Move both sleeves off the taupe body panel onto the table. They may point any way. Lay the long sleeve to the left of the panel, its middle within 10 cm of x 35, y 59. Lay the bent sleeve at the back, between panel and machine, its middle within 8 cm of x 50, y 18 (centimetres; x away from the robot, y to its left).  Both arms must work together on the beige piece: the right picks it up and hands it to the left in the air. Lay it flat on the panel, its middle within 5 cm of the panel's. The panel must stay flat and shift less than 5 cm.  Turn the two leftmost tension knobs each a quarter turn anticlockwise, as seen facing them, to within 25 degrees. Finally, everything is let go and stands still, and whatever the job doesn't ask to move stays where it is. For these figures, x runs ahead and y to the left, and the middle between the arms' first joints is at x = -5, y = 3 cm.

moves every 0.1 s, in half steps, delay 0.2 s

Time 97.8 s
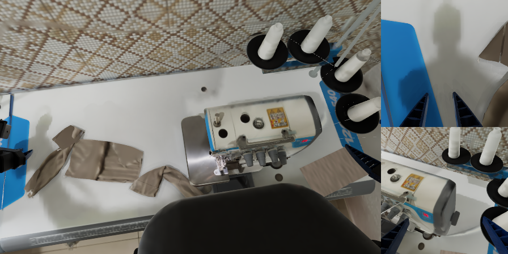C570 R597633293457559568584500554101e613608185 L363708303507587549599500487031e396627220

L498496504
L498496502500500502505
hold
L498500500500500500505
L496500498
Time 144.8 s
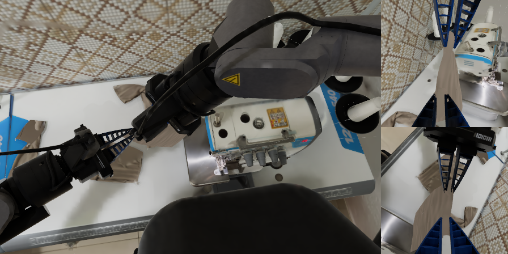C570 R481628300448585497436463567009e580555284 L469639297577527559558512419009e390615195

hold
hold
hold
hold
hold
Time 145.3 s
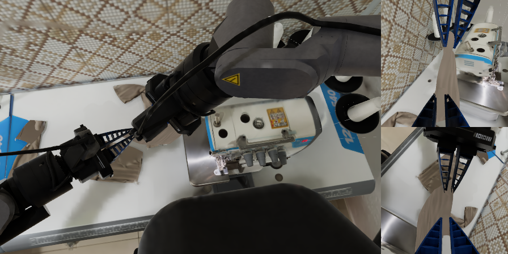C570 R481628300448585497436463567009e580555284 L469639297577526559558513419009e390615195

hold
hold
hold
hold
hold
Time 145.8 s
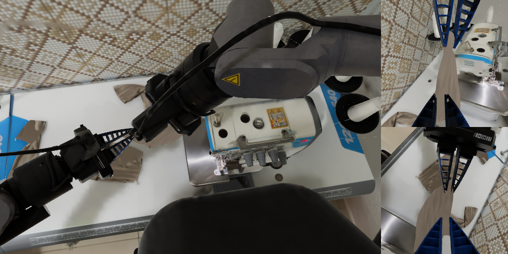C570 R481628300448585497436463567009e580555284 L469639297577526559558513419009e390615195

hold
hold
hold
hold
R500500500493500509492 L496494498493500509492
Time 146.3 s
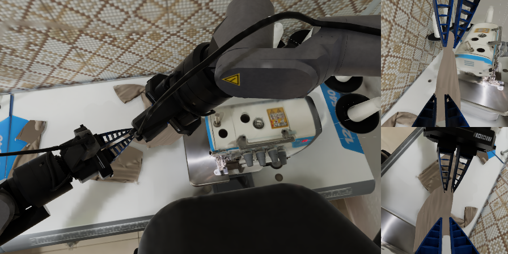C570 R481628300448585497436463567009e580556284 L469639297577526559558513419009e390613196

R498500500488500519492 L492490495488500519492
R500500502478502536492 L487476492482502536492
R500500500471502547492 L483468490472502549492
R504502502461504556492 L485456490469504561492
R504502502457504562492 L487452492466504567492
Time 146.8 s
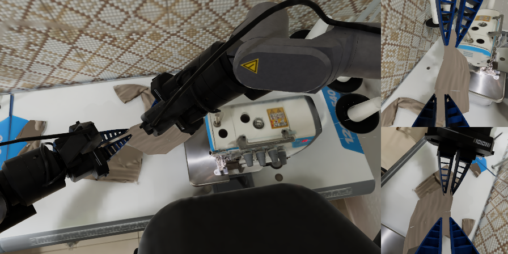C570 R480627299433573488442458570009e587565284 L466637295570546554556511418009e387592202

R505506507457506558492 L492452495467504565492
R505506509462506554492 L494454501469502559492
R502506504471502539492 L500466502477502542492
R502506504479502526492e498542496 L504478504485500526492
R500502502490502513524e498506500 L502492502492498513492
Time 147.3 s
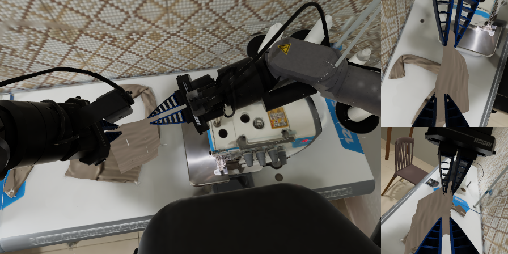C570 R480626299408526472463459583009e599593283 L464626293535588532548513413009e406540220

R502508500496502502524 L502496502
R502502500500500500518
hold
hold
hold
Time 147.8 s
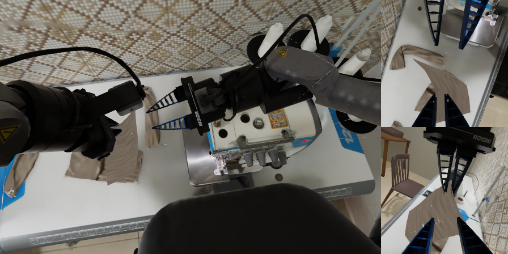C570 R480626299406515471467461586031e599598283 L464624294527592528547513413009e414534224

hold
R525494509
R551486516
R577480513495508491500
R592478502490512485500e562422453
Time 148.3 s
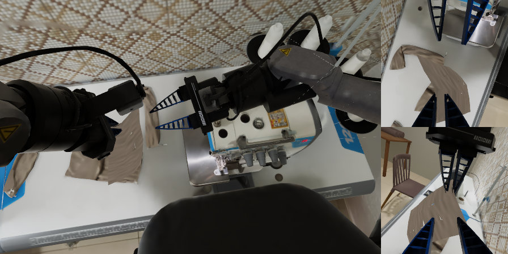C570 R483625299406516470466462586031e602596281 L464624294527592528547513413009e414534224

R608478486485518476500e570398429
R620480475481522468500
R622476469480524467500 L496510500494496495492
R622478469481522468500 L492520497489490493492
R622492468499522472500 L489528495487488490492
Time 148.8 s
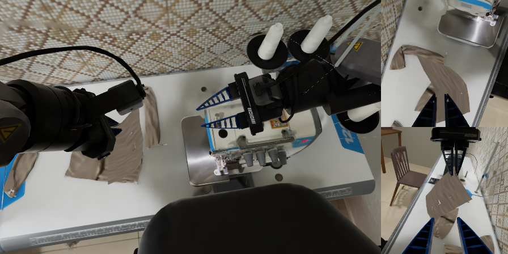C570 R509620297407531481474480595031e617578264 L464624294527592528548512413009e414534224

R620502467517522478500 L489530495485488490492
R605522462538518486500 L488530497485486490492
R593538462553516492500 L488528497485486490492
R573544464555512498500 L489528495485488490492e480522516
R558544468554508500500 L489528495485488490492
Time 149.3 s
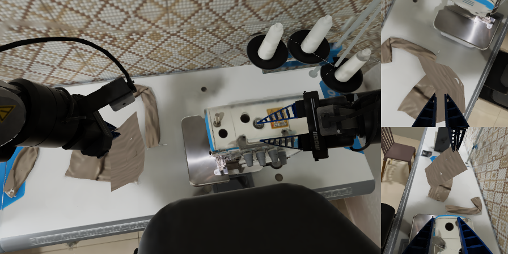C570 R538621289412548504487468594031e625565231 L462630293532593520557498418009e412537228

R550542471554506502500e497540401 L490528497487488490493
R545542473556506504500e496562407 L491528495487486488493
R543538477560506507500 L489528495485486488493
R543540475556504506500 L488528497485486490493
R545542477556506506500 L488528497485488490493
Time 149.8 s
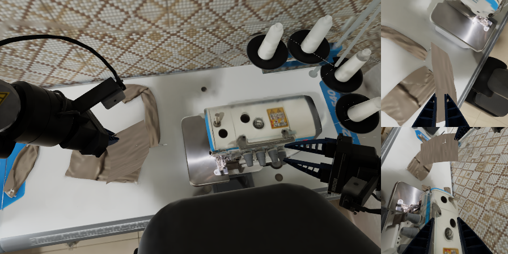C570 R553632282413538533491424564031e623571204 L459636292538592513565483426009e409542232

R545544477557506508500 L489528495487488490493
R533554480554512520500 L489528495487488490493
R522566484549516530500e448674462 L489528495487488490493
R495570493527518545500e437674485 L492518497491492495493
R477570503512518556500 L498506498
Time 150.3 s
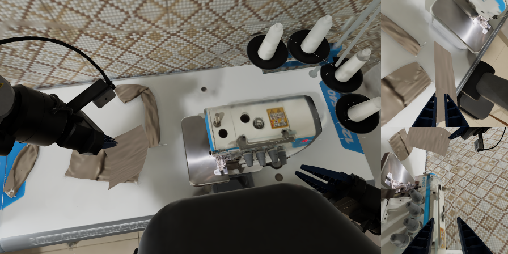C570 R563645275414508550502402519031e617598189 L457643291544589506571469436009e406546236

R465564506499516558500 L502500500
R461560510492514555500
R465546508493510543500
R473536507494508534500
R487518505496504518500
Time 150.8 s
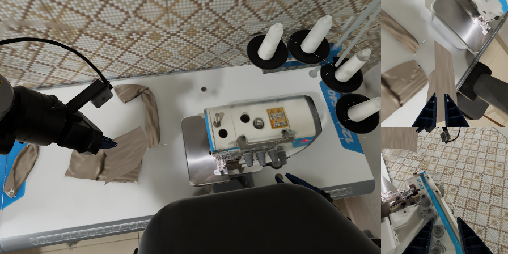C570 R558661275428469562547412510031e602631189 L456644291546589505572467439009e406547237

R494506503
hold
hold
hold
hold
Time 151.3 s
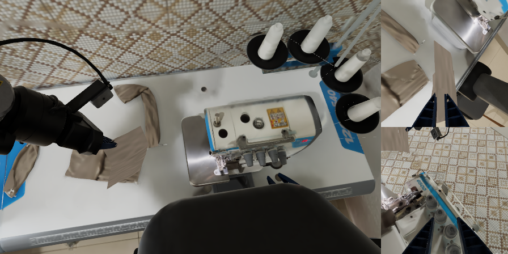C570 R555664275434463565556418511031e596637192 L456644291546589505572466439009e406547237

hold
hold
hold
hold
hold
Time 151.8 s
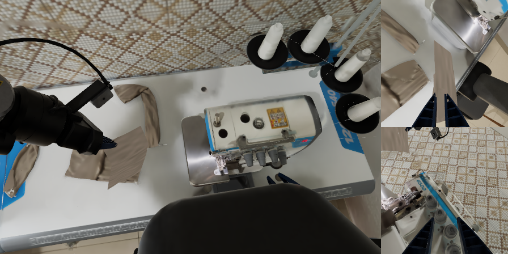C570 R555664275434463565556418511031e596638192 L456644291546589505572466439009e406547237

hold
hold
hold
hold
hold
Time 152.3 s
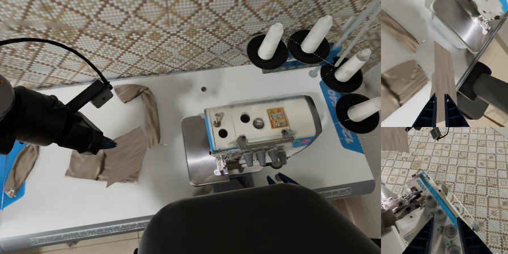C570 R555664275434463565556418511031e596638192 L456644291546589505572466439009e406547237

hold
hold
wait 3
L501510494505492491493
L501518488510484483493
L500526480513478477493
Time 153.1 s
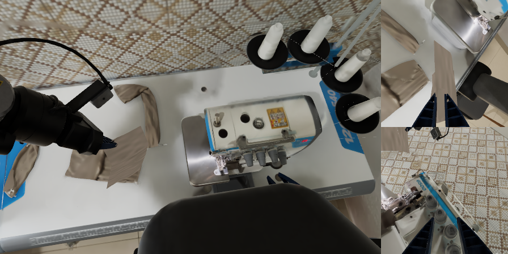C570 R555664275434463565556418511031e596638192 L456645291547588506572466439009e405548236

L504526480515476476493
L502528478515474474493
L500530478513474473493
L488538481513472475493
L478546483513470477493
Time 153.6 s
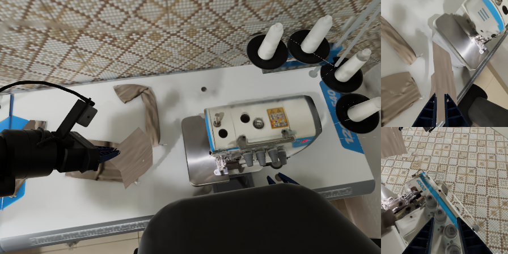C570 R555664275434463565556418511031e596638192 L457651287560575527575458449009e393559222

L455558489508470485493
L436566497501472492493
L429566502500474496493
L452548499498482498493
L446554498498482496493
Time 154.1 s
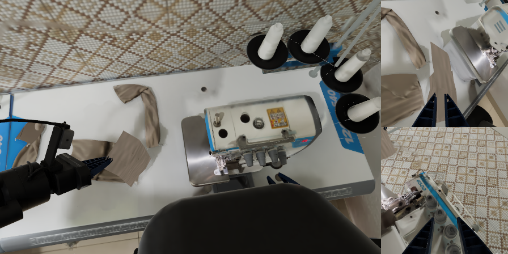C570 R555664275434463565556418511031e596638192 L448663286561563548579452461009e387569212

L437560501502480496493
L426572500498476498493
L432568496498480498493
L434564499500482498493
L436562499498486498493
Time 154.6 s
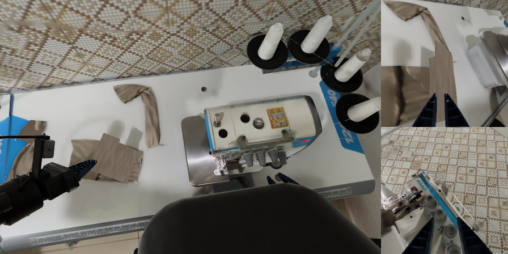C570 R555664275434463565556418511031e596638192 L432676287554560559583451474009e386574218

L438562499498488498493
L439560501498488500493
L440560499498490500493
L439556503498490500493
L439558501498490500493
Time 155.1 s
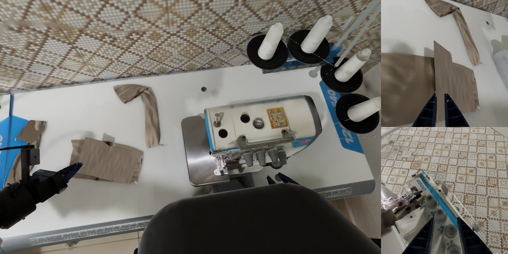C570 R555664275434463565556418511031e596638192 L416691288547559565585449485009e387585227

L443554502498490500493
L448552500498490500493
L470530499
L492510495
hold
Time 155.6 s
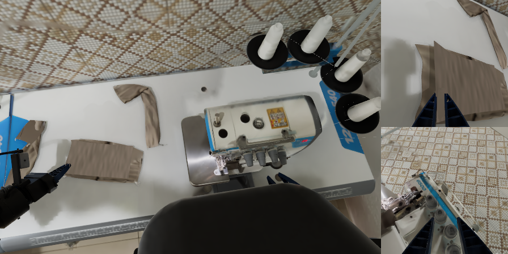C570 R555664275434463565556418511031e596638192 L402704289542560569586449492009e388598232

hold
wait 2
L500500500500500500517
L500500502500500500517
L500500502500500500513
hold
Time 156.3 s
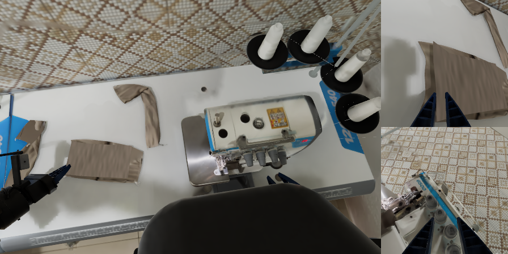C570 R555664275434463565556418511031e596638192 L402704289542560569586449493017e389599232

hold
hold
hold
L478490502
L457478503
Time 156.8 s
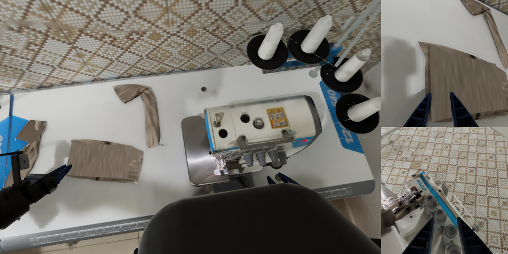C570 R555664275434463565556418511031e596638192 L402704289542560569586449493024e388598232

L454454495
L463436486
L477412475
L485396470
L489408475
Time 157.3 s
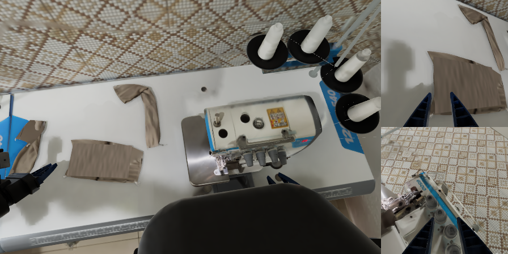C570 R555664275434463565556418511031e596638192 L394694287542560568585449493024e387591229

L492426483
L497462492
L498488500
L502500498
hold
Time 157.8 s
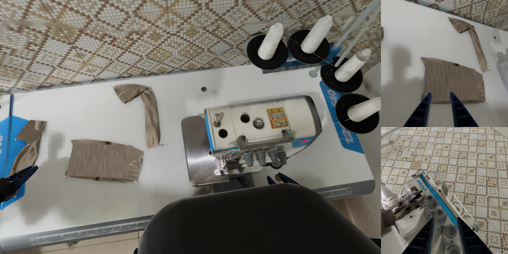C570 R555664275434463565556418511031e595638192 L392677283542560569586449493024e386576216

hold
L498502496
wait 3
R483498504498502514500
R465494510495504526500
R442492516494504540500
R433490519492506549500
R440492517493504542500
R452494515495504530500
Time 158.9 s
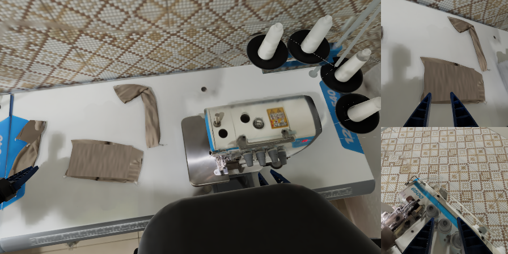C570 R548663278445453568572432512031e589642192 L392677282542560569586449493024e386576216

R475498521496502516500
R485500524497500508500e502510522
R496500518500500502478e510506517
R494500503500498500478
R498502500500500500487
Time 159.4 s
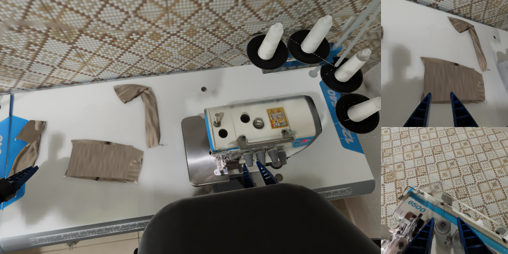C570 R540662283456446572584447512027e581647195 L392677282542560569586449493024e386576216

R502500500500500500492
R502500500500500500492
R502500500500500500492
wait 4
R500500500501500488490
R500500500503500476490
R500500500506498462490
R498502500507498453490
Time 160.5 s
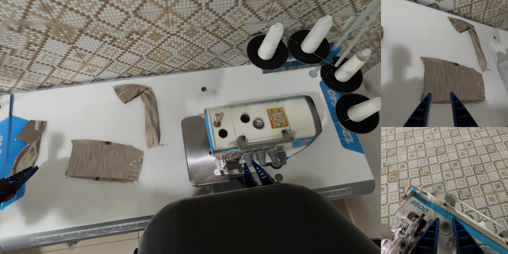C570 R539662283452448571581442512018e583646195 L392677282542560569586449493024e386576216

R498502500508498449490
R500502498506498448490
R500502498506496448490
R500502500506496448490
R500502500506496448490
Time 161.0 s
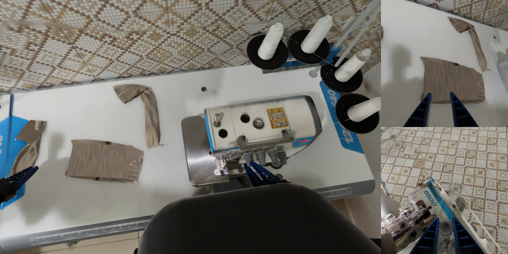C570 R539663283433469567549414509018e593638190 L392677282542560569586449493024e386576216

R500502500506498448490
R500502500508498451490e521456476
R500502500507498453490e517458478
R500502500507498457490
R500502500505498458490
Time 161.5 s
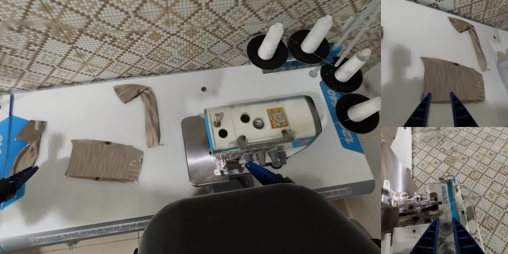C570 R539664283423498564506400505018e603626186 L392677282542560569586449493024e386576216

R500502500504498464490
R500502500503498470490
R500502500505498472490
R500502500505498472490
R500502500503500474490
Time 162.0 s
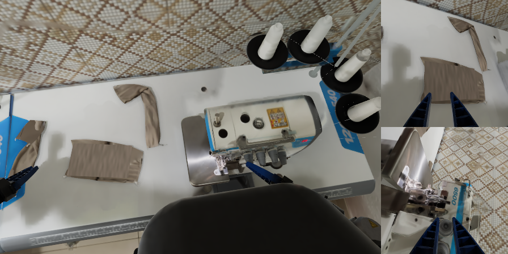C570 R539664283425520563475403501018e609616184 L392677282542560569586449493024e386576216

R500502500503500474490
R500500500502500486514
R500500500500500496511
R500500500500500500507
hold
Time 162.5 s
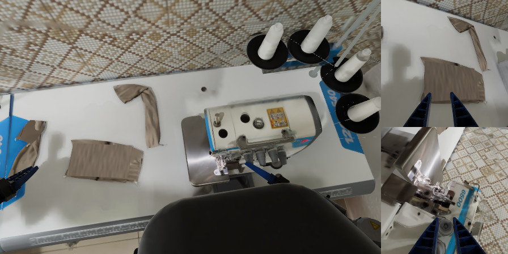C570 R539664283429532563458409498024e614610186 L392677282542560569586449493024e386576216

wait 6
R502500482500500504500
R506498466499500508500
R513502477495504524500
R515502494494504538500
R515500506494506550500
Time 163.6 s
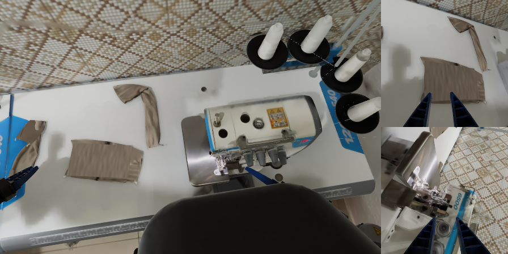C570 R539664279427528562463407498028e610611183 L392677282542560569586449493024e386576216

R515500508493506560500e451578503
R515500508493506566500e448582512
R515500508492506568500
R513502508490504567500
R511502507490504567500
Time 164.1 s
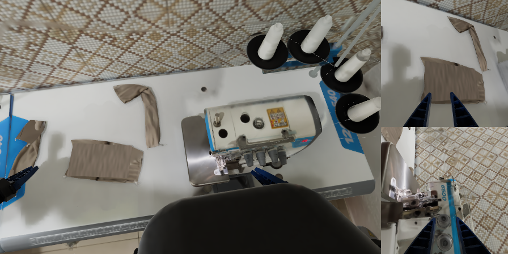C570 R543663279424493564513401505028e599626182 L392677282542560569586449493024e386576216

R511502507491504565500
R511502505491504565500
R509502505493504560500e448548528
R508502505494504552500e455538525
R505502509494502538500
